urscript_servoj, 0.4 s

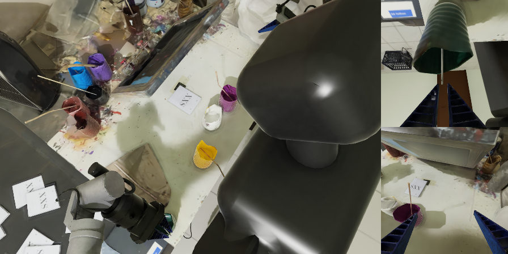R joints 54 -46 -44 -125 -111 47 -146, 244 -421 240, 77 30 -57, 37 -93 -1, 103. L joints -49 69 -64 -105 101 96 43, 137 265 130, -63 -3 -77, 3 -100 2, 16. Camera 101 195 958, 20 -29 -94, -82 -58 0
servoj([0.9354, -0.7961, -0.7708, -2.1843, -1.9446, 0.8121, -2.5411]) # right
rq_move(0) # right
servoj([-0.8632, 1.2015, -1.1162, -1.8301, 1.7680, 1.6692, 0.7458]) # left
rq_move(214) # left

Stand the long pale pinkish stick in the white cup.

servoj([-0.9053, 1.2099, -1.0915, -1.8481, 1.7898, 1.6967, 0.7142]) # left
rq_move(212) # left
